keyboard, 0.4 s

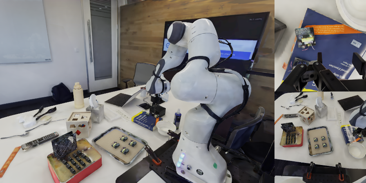R 169 555 992, 1 100 0, -25 0 -97, 57. Camera 664, 2 35 94, 100 -6 0

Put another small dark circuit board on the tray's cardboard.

> d19 f4 w21 q2
